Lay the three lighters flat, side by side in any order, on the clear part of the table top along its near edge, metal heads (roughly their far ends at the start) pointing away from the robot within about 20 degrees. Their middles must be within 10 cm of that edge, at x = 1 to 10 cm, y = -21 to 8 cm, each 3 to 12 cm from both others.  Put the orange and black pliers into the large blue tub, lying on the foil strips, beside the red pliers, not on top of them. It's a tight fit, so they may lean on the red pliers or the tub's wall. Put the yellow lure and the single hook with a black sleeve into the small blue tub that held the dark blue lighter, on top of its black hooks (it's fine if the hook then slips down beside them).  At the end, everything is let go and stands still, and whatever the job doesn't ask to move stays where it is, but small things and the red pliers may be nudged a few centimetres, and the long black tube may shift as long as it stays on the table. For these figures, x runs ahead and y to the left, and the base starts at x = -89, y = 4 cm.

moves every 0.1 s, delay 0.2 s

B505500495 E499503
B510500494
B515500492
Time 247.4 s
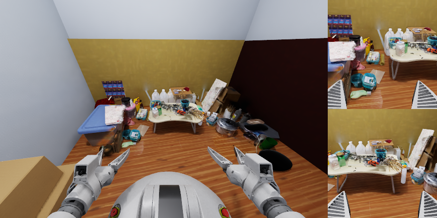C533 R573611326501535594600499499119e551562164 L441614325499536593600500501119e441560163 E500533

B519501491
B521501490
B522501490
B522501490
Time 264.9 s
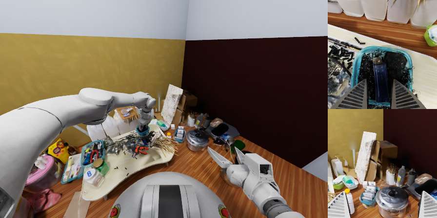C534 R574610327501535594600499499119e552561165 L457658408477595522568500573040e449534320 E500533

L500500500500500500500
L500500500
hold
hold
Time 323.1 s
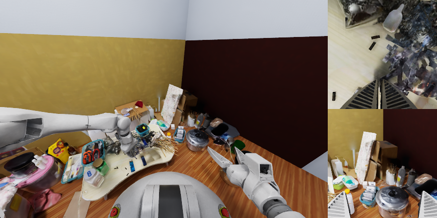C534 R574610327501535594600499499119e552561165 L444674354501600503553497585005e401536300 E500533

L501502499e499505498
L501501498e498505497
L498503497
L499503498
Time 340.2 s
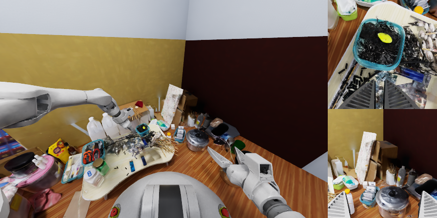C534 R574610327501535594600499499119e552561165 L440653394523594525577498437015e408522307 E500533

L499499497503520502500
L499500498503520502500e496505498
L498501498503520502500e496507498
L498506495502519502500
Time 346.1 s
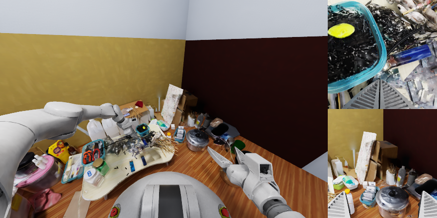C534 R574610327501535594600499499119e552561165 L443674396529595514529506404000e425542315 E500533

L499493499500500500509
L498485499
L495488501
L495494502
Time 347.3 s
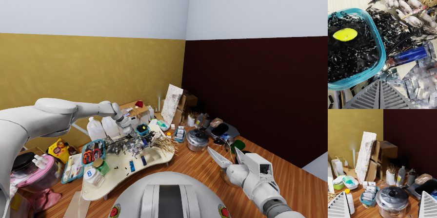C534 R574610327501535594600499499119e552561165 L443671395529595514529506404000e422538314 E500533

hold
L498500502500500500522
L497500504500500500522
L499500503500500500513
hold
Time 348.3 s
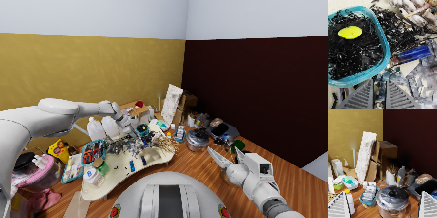C534 R574610327501535594600499499119e552561165 L442670396529595515530506405020e424539315 E500533

hold
L500502499496500503491
L501503497493499507491
L502504499495499505495
L502505500
L500506501
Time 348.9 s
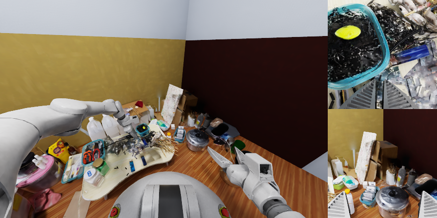C534 R574610327501535594600499499119e552561165 L442671396524597510530502405010e430540317 E500533

L501506500
L500506500
L500505500
L500503500
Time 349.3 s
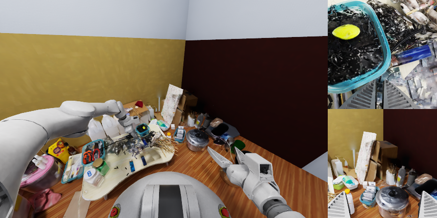C534 R574610327501535594600499499119e552561165 L443673396524597509530501405010e434543317 E500533

hold
hold
hold
hold
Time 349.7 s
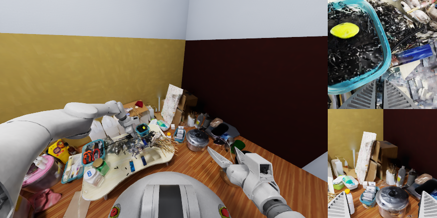C534 R574610327501535594600499499119e552561165 L443674396523597509530501405010e436545317 E500533

L499501500
hold
L500502500
hold
L500502500
hold
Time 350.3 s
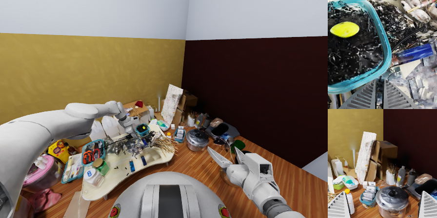C534 R574610327501535594600499499119e552561165 L442674396523597509530501405010e436545317 E500533

L500502500
L500500500
hold
L500499500
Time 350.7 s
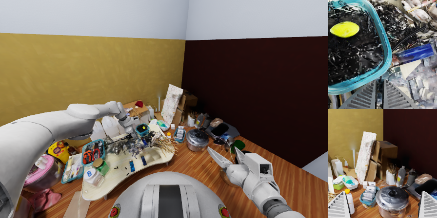C534 R574610327501535594600499499119e552561165 L442674396524597509530501405010e437546318 E500533

L498499501
L497500501
L497500501
L497500501
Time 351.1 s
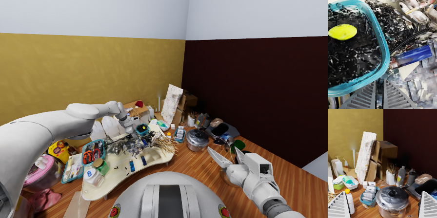C534 R574610327501535594600499499119e552561165 L443674396524597508529501404010e437545318 E500533

L498500501
hold
hold
hold
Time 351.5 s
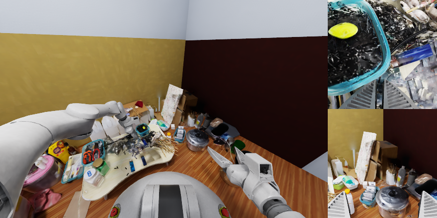C534 R574610327501535594600499499119e552561165 L443674396524597508530501405010e437546318 E500533

L500501501
hold
L503502498
L502501499
L501501500
hold
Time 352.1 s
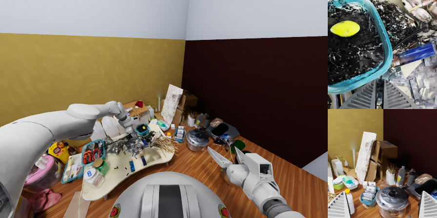C534 R574610327501535594600499499119e552561165 L442674396523597509530501405010e437546318 E500533

L501502499
hold
L500502500
hold
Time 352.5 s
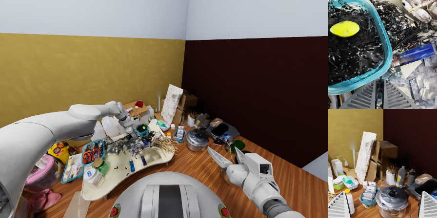C534 R574610327501535594600499499119e552561165 L442675396523597509530501405010e438547318 E500533

hold
hold
L499501500
hold
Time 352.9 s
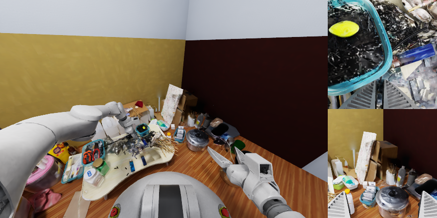C534 R574610327501535594600499499119e552561165 L442675396524597509530501405010e439547318 E500533

hold
hold
hold
hold
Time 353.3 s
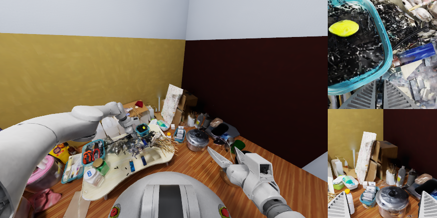C534 R574610327501535594600499499119e552561165 L442675396523597509530501405010e440548318 E500533

L500501500
L500501499
hold
L500501500
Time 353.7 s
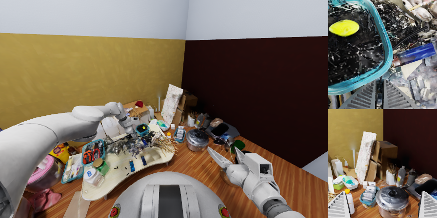C534 R574610327501535594600499499119e552561165 L442675396523597509530501405010e440548317 E500533

hold
hold
hold
L500500500
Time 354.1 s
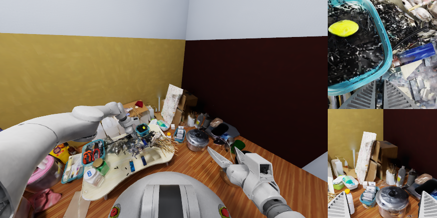C534 R574610327501535594600499499119e552561165 L442675396523597509530501405011e440548317 E500533

hold
hold
hold
hold
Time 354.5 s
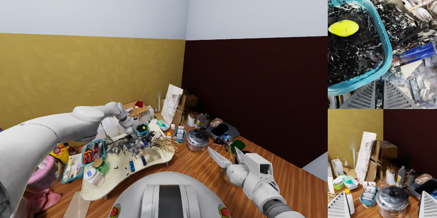C534 R574610327501535594600499499119e552561165 L442675396524597509530501405011e440548317 E500533

hold
L500500500500500500495
L500500500500500500495
L500500500500500500495
L499500500500500500495
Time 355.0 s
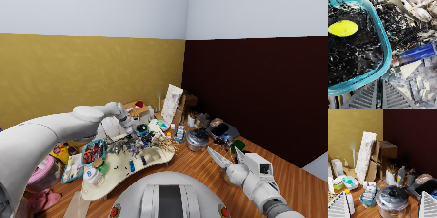C534 R574610327501535594600499499119e552561165 L443675396524597509530501405007e440548317 E500533

hold
hold
L500493500500500500509
L500486499
L499487500500499500496
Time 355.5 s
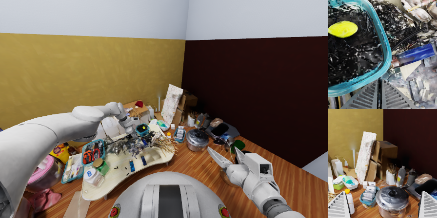C534 R574610327501535594600499499119e552561165 L443675396524597508529501404003e439547317 E500533

L499493503
L500498502
hold
hold
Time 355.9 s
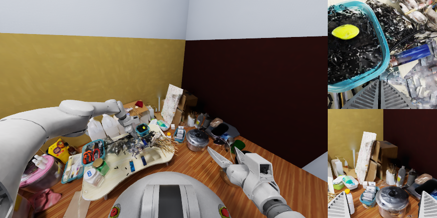C534 R574610327501535594600499499119e552561165 L442672396523597508530501405000e433542317 E500533

L501500500500500499509
hold
hold
L502500500
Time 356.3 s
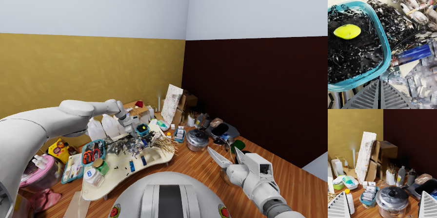C534 R574610327501535594600499499119e552561165 L442672396523597509530501405000e434542317 E500533

hold
hold
hold
hold
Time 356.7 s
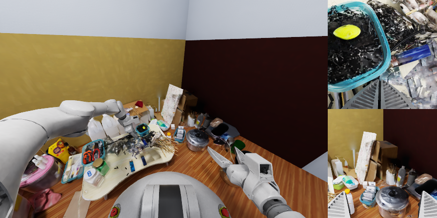C534 R574610327501535594600499499119e552561165 L442672396523597509530501405000e434542317 E500533

L497486498
L494472496
L488462498503497502500
L487460500505496503500
L494463505507493504500
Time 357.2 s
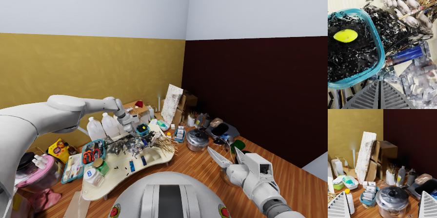C534 R574610327501535594600499499119e552561165 L443668394524597507529500404000e428537317 E500533

L502468513509491505500
L510482516508493505500
L513493517506495504500e502501501
L513500514504496503500e506507504
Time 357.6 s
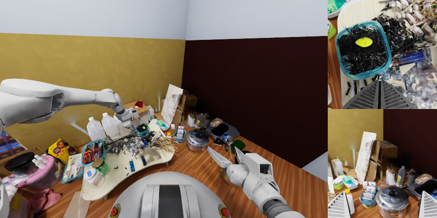C534 R574610327501535594600499499119e552561165 L442654397517597520538512408000e416523311 E500533

L505506504501498502500
L503507503501498502500
L503506507503497502500
L504506507503498502500
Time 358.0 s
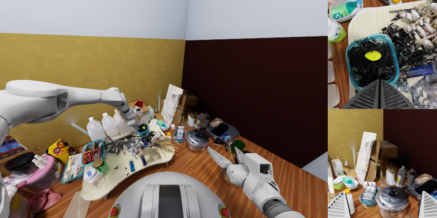C534 R574610327501535594600499499119e552561165 L447653402514596525542518411000e417524312 E500533

L504506504501498502500
L503505503
L501504504501498502500
L501503504
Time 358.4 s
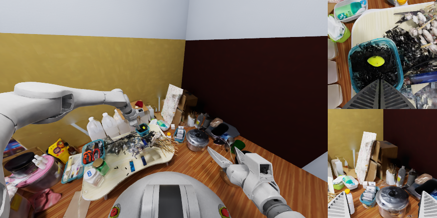C534 R574610327501535594600499499119e552561165 L449655404511595528544521412000e419525313 E500533

L501503503502499501500
L500500500500500500500
L500500500500500500500
L498499502
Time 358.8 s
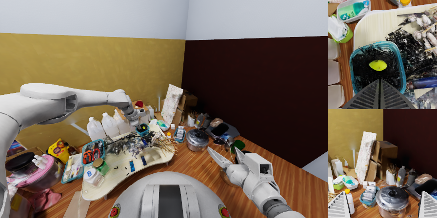C534 R574610327501535594600499499119e552561165 L450656406510595530545523414000e421526314 E500533

L499499503
hold
hold
hold
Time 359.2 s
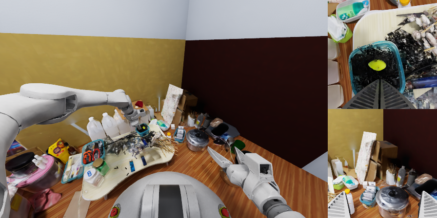C534 R574610327501535594600499499119e552561165 L450656406510595530545523414000e421526314 E500533

L498500501
L498500501500500500532
L499500500500500500532
L499500500500500500518
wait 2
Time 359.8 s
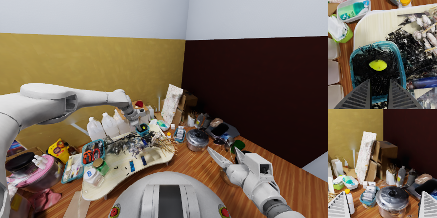C534 R574610327501535594600499499119e552561165 L450655406510595530545523414029e421526314 E500533

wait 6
L501491497500498500500
L501481493500495500500
L500481489499488499500
L498486486497482498500
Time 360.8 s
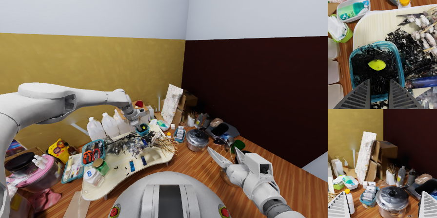C534 R574610327501535594600499499119e552561165 L450654405510595530546523414030e420525314 E500533

L499494483496480498500
L501500482497480498500
L503507481496480498500
L504511480495480498500
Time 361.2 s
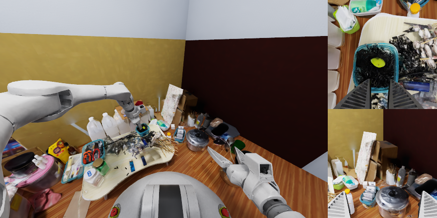C534 R574610327501535594600499499119e552561165 L451647402506595530564520425030e418523312 E500533

L506513481496480498500
L508514481496480498500
L508515480495480498500
L509514481496481498500
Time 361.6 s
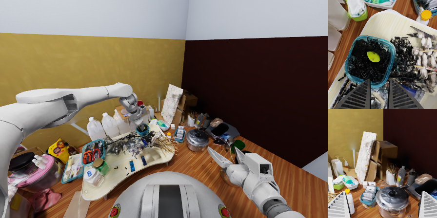C534 R574610327501535594600499499119e552561165 L455649396501596528585514449030e417529312 E500533

L509513485497481498500e505507502
L509512486497480497500e505503502
L508507492498480497500
L508508492498480498500
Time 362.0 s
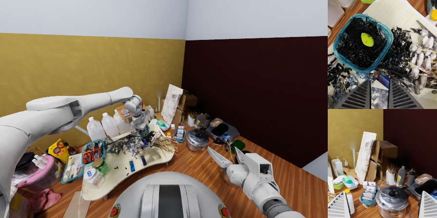C534 R574610327501535594600499499119e552561165 L458654388498597522596508474030e418535313 E500533

L508513489497480498500
L510514490497480497500e507501503
L508515491497480497500e510493506
L506509497498480497500
